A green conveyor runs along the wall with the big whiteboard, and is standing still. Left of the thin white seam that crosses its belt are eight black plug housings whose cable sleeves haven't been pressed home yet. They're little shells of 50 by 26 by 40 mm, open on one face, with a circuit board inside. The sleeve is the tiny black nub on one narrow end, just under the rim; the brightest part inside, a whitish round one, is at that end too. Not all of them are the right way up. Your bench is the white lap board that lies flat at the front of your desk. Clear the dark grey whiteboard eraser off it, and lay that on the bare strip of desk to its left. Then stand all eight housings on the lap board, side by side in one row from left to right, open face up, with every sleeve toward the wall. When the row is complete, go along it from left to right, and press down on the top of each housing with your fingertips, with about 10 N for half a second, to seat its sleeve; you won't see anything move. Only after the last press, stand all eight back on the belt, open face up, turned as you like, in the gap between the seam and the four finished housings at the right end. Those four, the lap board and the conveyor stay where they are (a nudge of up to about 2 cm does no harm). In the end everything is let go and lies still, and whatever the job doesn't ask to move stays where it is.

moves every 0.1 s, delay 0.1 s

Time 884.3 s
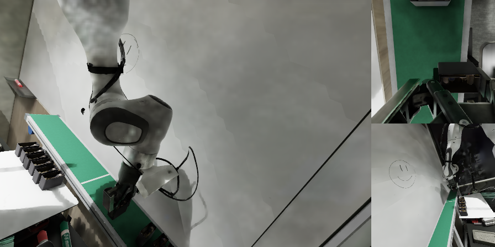C513 R500606343506600499450502413051e423460303

R552518498501501506490
R532519498500500505490
R519517497500500504490
R510511497
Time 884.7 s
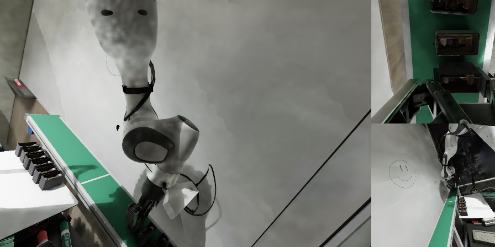C513 R515610342502600500450501414051e433466308

R505504497
R503499496
R503498496
R502498495
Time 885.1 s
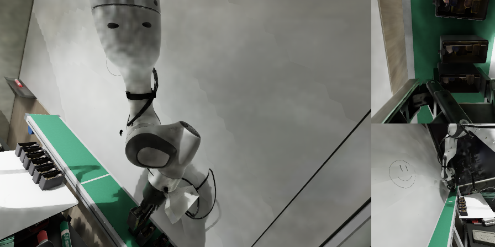C513 R516612343501600500450500413051e436469309

R502498495
R502498495
R501498497
hold
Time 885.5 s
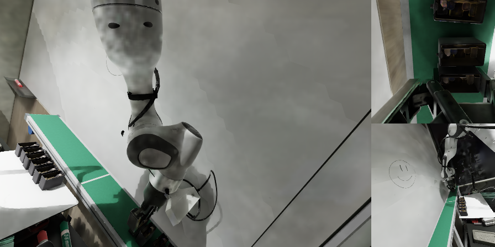C513 R517612342500600500450500414051e436469308

hold
hold
hold
hold
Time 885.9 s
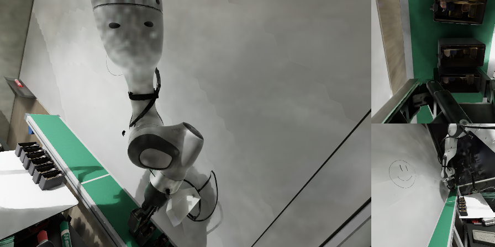C513 R517612342499600500450500414051e436469308

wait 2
R500502499
R500504499
R500505499500500499527
R500505499500500499527
R500505499500500499527
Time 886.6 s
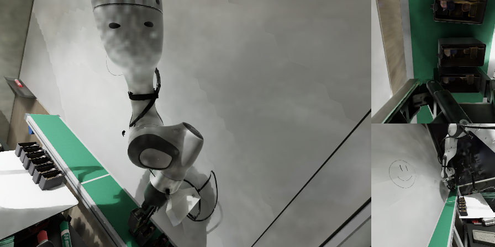C513 R517612342499600500450500414055e436469308

R500505499500500499518
R500504499500500499509
R500502499
R500491499
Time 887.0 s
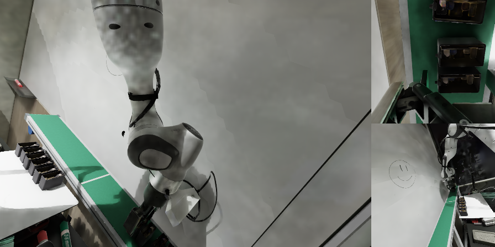C513 R516613342499600500450500414077e436469308

R499480498
R486473499
R471467499
R443471500498499500500
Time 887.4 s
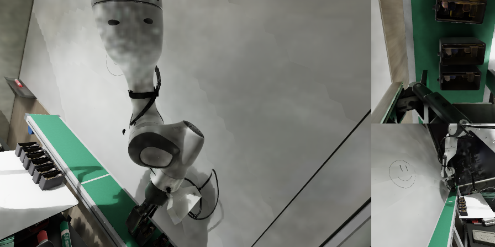C513 R517610342500600501450501414077e435467307

R420477502
R404484505498499501500
R399488505
R400490505499499498500
